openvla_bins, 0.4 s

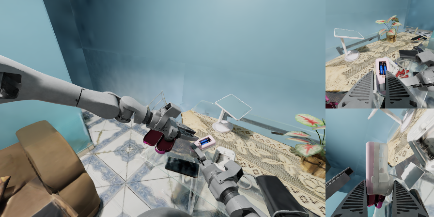R 162 212 647, -23 -29 93, 41 83 37, 73. L 147 126 617, 84 37 40, 15 54 -83, 31. Base. Camera 604, 1 -87 -50

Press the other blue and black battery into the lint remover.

128 128 128 128 128 128 85 114 127 129 127 120 143 97 128 128 128
